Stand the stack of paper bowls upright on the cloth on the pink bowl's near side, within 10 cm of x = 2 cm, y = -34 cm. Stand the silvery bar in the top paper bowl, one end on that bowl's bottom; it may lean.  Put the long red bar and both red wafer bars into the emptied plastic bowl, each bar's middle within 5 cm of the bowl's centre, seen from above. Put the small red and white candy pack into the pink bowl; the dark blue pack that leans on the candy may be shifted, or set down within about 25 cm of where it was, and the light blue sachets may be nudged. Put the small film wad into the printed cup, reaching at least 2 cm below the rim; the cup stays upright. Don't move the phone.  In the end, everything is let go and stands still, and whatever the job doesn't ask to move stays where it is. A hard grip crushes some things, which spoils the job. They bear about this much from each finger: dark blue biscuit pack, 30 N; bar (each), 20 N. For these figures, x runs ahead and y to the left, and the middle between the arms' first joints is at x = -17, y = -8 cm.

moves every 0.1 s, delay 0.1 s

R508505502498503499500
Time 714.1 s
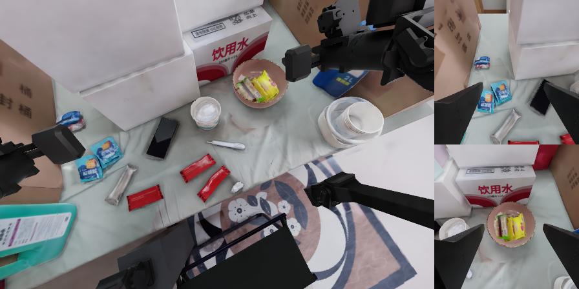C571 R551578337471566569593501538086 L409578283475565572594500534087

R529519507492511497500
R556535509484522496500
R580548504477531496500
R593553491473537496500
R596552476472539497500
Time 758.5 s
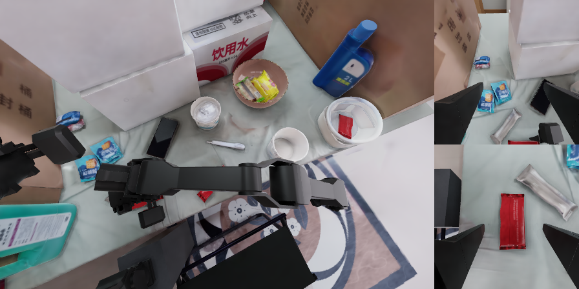C571 R438635255454587484465499594085 L409579283475565572594500534086

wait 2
R498506499499500500496
R496510499
R495513499499500500495
R496513499
R495511498499500500495
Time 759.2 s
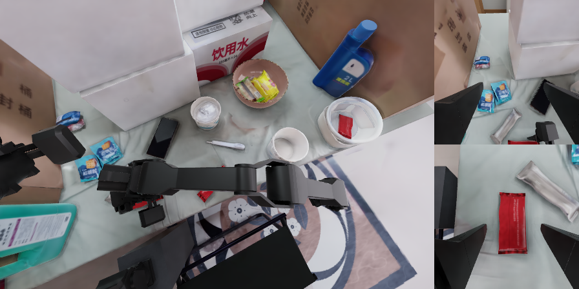C571 R437640255454587483465500594079 L409579283475565572594500534086

R495511498498500500495
R495512498499500500495
R496513498
R496511499
R498512499
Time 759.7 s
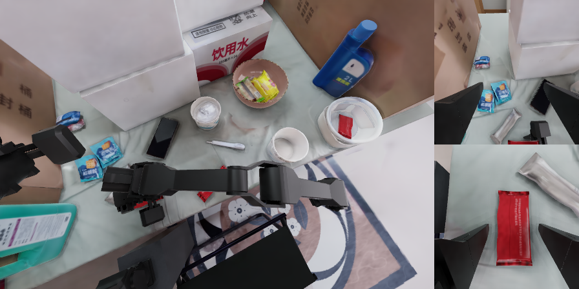C571 R435646254454587482465501594072 L409579283475565572594500534086

R498509500
R499507500
R500505500499501500495
R501504499499500499495
R501504500500500499495
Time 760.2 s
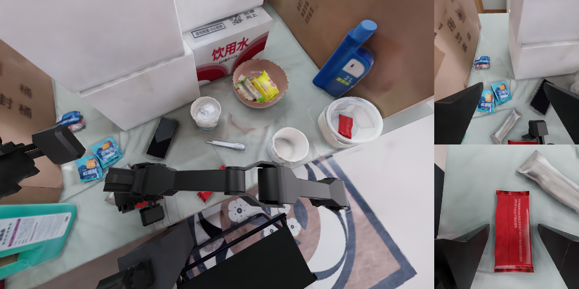C571 R434647255453586483466500594065 L409579283475565572594500534086

R501504498500500499495
R501504498500500499495
R501504499500500499495
R502504497499499499495
R502504498499499499495
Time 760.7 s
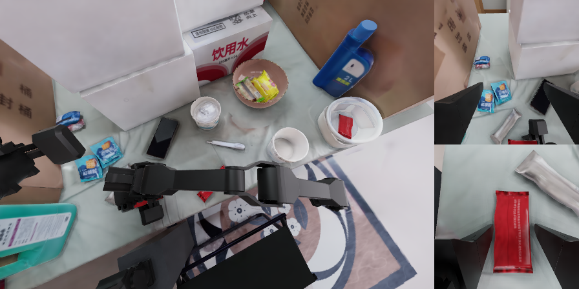C571 R433647255453587483466500594058 L409579283475565572594500534086

R502505497499499499495
R502504497500500499495
R502503497500500499495
R502503498500499499495
R501503498500499499495
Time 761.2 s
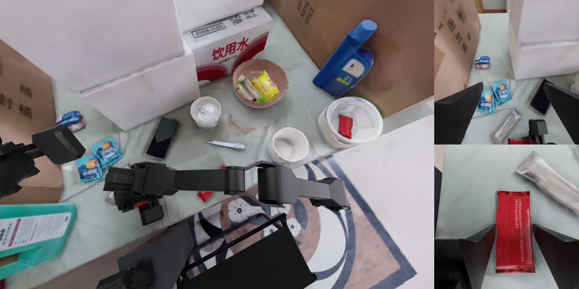C571 R433647255452586483466500594052 L409579283475565572594500534086

R501503498499500499495
R501494498499500499508
R501485498
R505474499
R508465501
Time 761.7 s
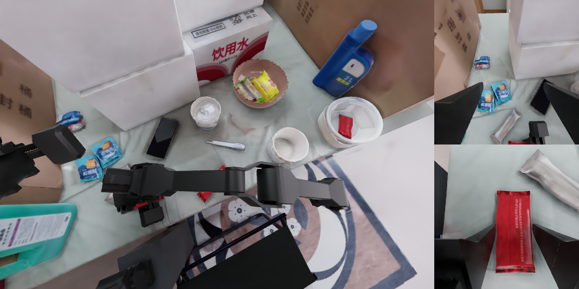C571 R435644253455587482465502594052 L409579283475565572594500534086

R510467502
R510471501
R506485501
R502493502
hold
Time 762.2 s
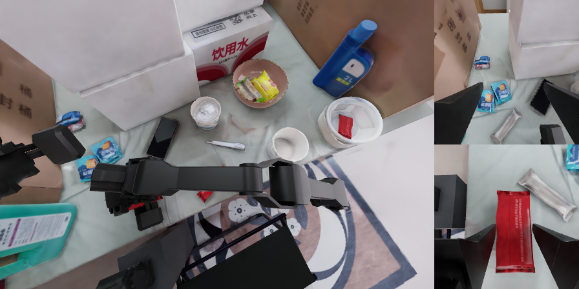C571 R438633253455587482466502594052 L409579283475565572594500534086

hold
R500498501
hold
R499498501
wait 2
R501500504
R503498515500503500500
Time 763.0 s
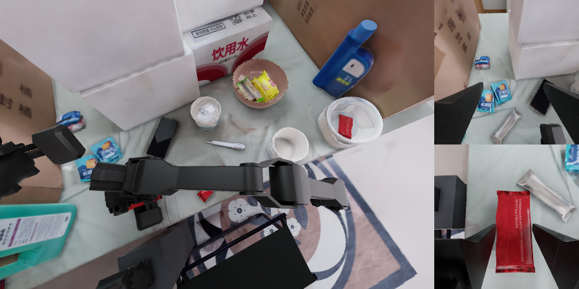C571 R438632254454587482466502594052 L409579283475565572594500534086

R507496531500507499500
R511493547500511498500
R517492560500514498500
R525492571500517497500
R535491581500521496500
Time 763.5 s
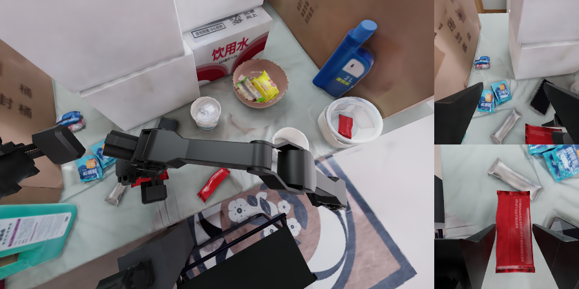C571 R445629278454588490485503599052 L409579283475565572594500534086

R545489587499523496500
R556489590499525496500
R567488590499528496500
R579489587498530495500
R591490581498531495500
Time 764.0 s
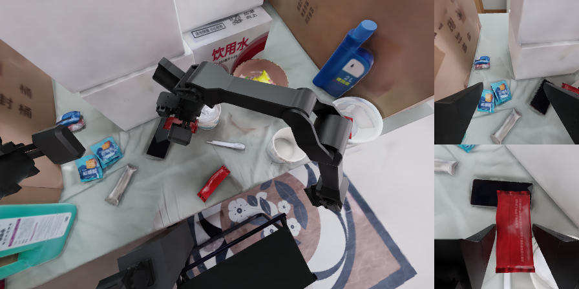C571 R476623322461592508530504595052 L409579283475565572594500534086

R601490572498531496500
R607490561497532496500
R612491548496533496500
R616493534496534496500
R616495519496534496500
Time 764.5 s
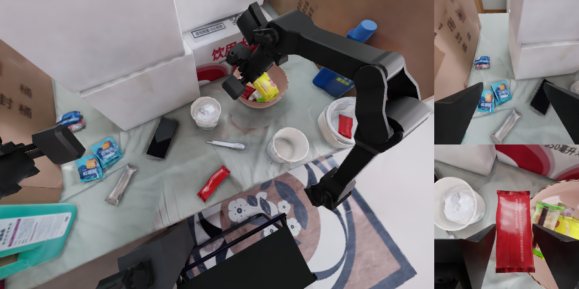C571 R524619347474594520573505568052 L409579283475565572594500534086

R613495505496533497500
R608496493496533497500
R600498482495532498500
R592500472495531498500
R582500465496530498500
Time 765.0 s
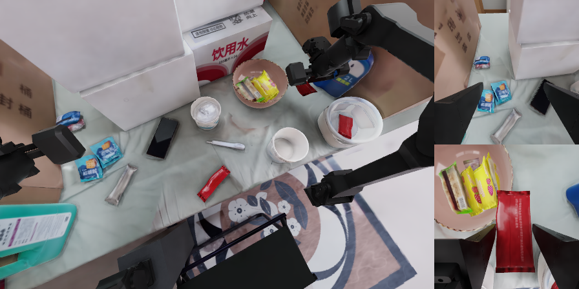C571 R578616345492597523598504517052 L409579283475565572594500534086

R572501461496528498500
R561502458496526499500
R551502457496524500500
R541503459496521500500
R533503463497519500500
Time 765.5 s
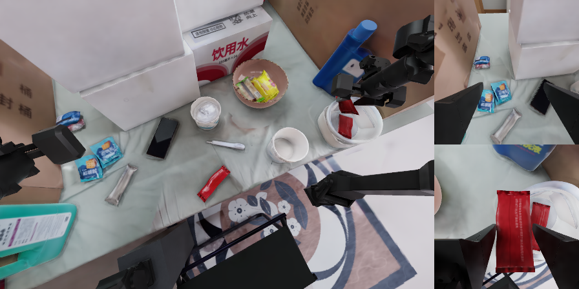C571 R611617322503599516595502468052 L409579283475565572594500534086

R525503468498516500500
R518502474498513500500
R512501481498509500500
R507501488499505500500
R503500495
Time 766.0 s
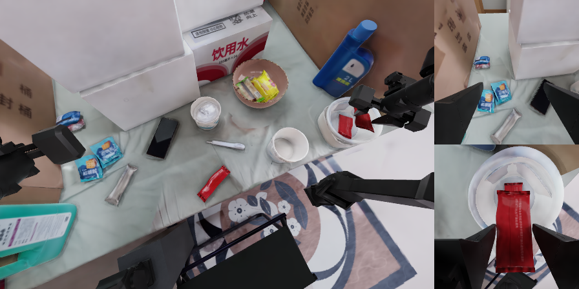C571 R619618310506599512586501449052 L409579283475565572594500534086

hold
hold
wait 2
R502504503
R503508506
R504511507
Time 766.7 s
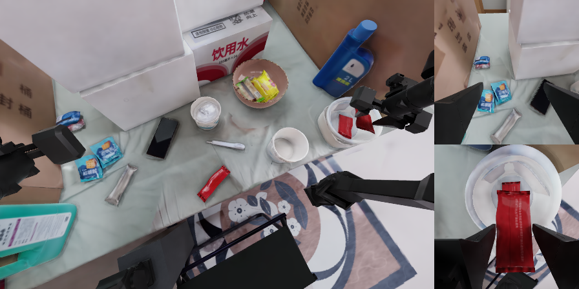C571 R620619311506599512586501449052 L409579283475565572594500534086

R504511507
R504511507
R504511507
R503512505
R503512504
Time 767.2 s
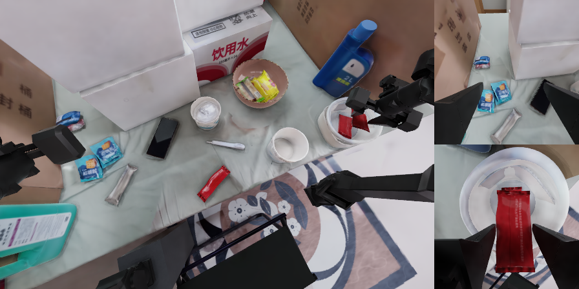C571 R622625314506599512586501449052 L409579283475565572594500534086

R501513502
R501513502
R500514501
R500514500
R499514499
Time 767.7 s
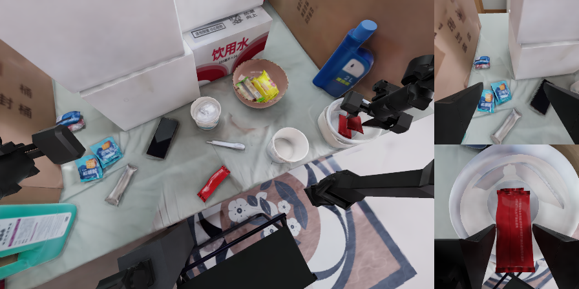C571 R623631315506599512586501449052 L409579283475565572594500534086

R499513500
R499509500
R501507500
R500504499500500500516
R500501500500500500516
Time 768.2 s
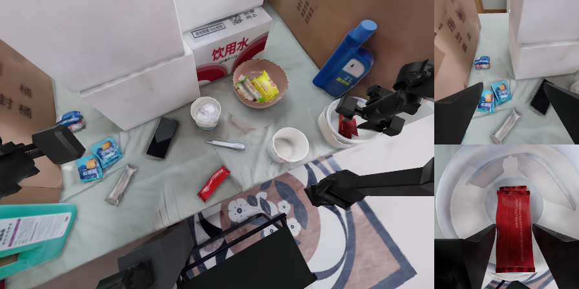C571 R622635315506599512586501449058 L409579283475565572594500534086

R500500500500500500509
hold
hold
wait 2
R499486499
R499470499
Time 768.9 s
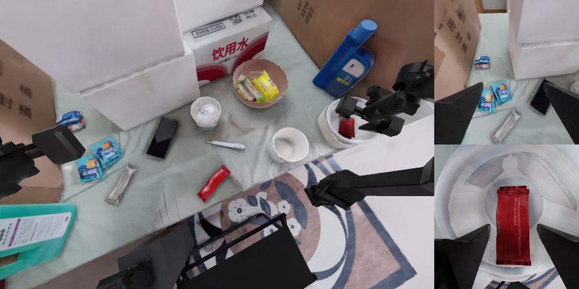C571 R623634315506599513586501449068 L409579283475565572594500534086

R495455492500500500511
R490448483500500500511
R489451481500500500514
R491458483500500500505
R495478491500500500505
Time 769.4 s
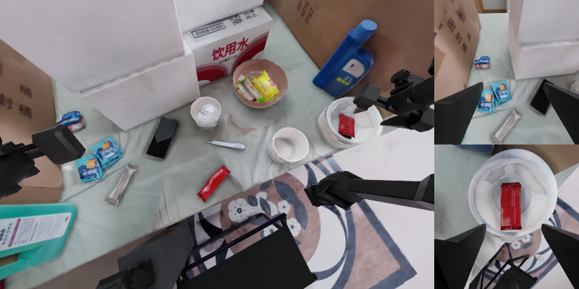C571 R619611309506599512586501449085 L409579283475565572594500534086

R498492498
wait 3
R499501501500499500500
R495502505500495500500
R488502511500490500500
R480504516500484501500
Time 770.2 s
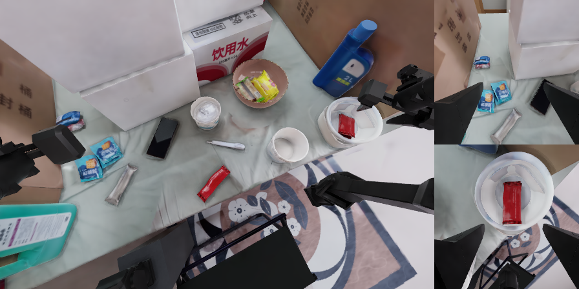C571 R616609310506599513589501455085 L409579283475565572594500534086

R473505520500479501500
R465506522500475501500
R458507524501471501500
R450508523501467501500
R443509521501464502500
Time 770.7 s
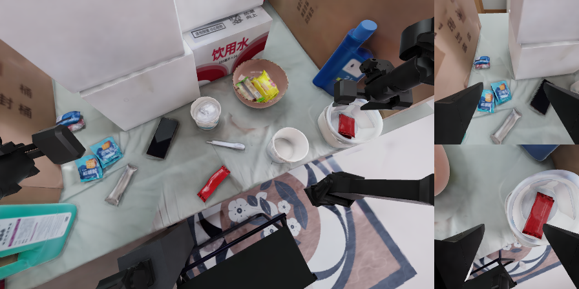C571 R598613321498599514600503499085 L409579283475565572594500534086

R436510516501462502500
R430510511501459502500
R425511504501457502500
R422512495502456502500
R420512486502456503500
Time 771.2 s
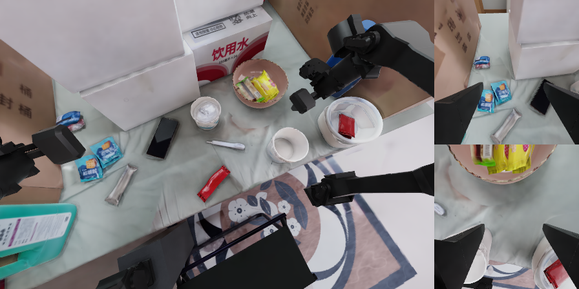C571 R563618326485598510576506565085 L409579283475565572594500534086

R421513477501456503500
R423513469501455503500
R427513461502456503500
R431512454501457504500
R438512448501459503500
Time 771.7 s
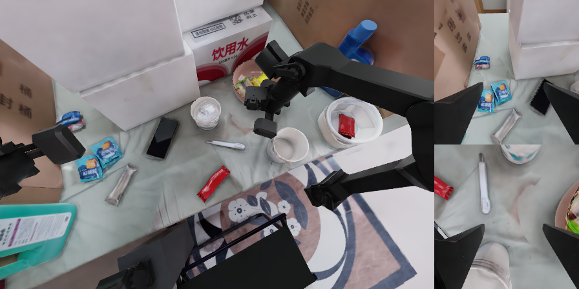C571 R525625310476597496509506599085 L409579283475565572594500534086

R446512445501461504500
R454512443501463504500
R461511443500466504500
R469509445500469503500
R476508449500473503500
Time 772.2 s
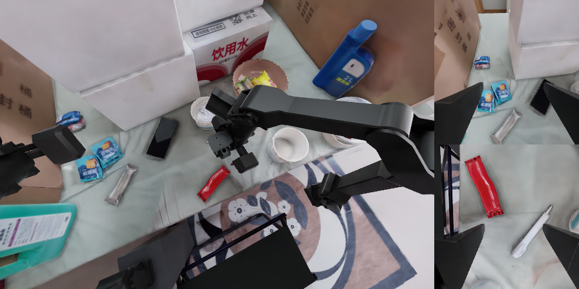C571 R503631282477595481448504585085 L409579283475565572594500534086

R482507456500477503500
R487506464499482502500
R492504474499487501500
R496502485500492501500
R498501494500497501500
